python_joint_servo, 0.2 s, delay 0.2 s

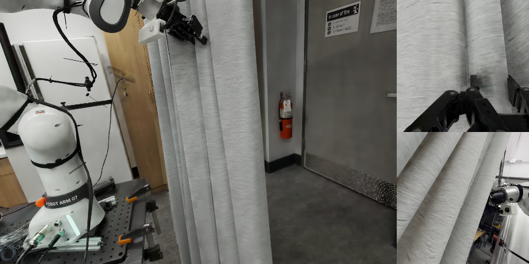R joints 27 -46 -18 -148 7 157 -23, 496 86 552, 73 37 -58, -44 90 2, 37. Camera 323 -622 469, 16 94 -31, 97 -21 -15
arm.servo_j([0.474, -0.802, -0.317, -2.577, 0.129, 2.741, -0.403])
arm.gripper.move(0.037)

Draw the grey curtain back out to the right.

arm.servo_j([0.345, -0.795, -0.388, -2.563, 0.094, 2.749, -0.434])
arm.gripper.move(0.049)
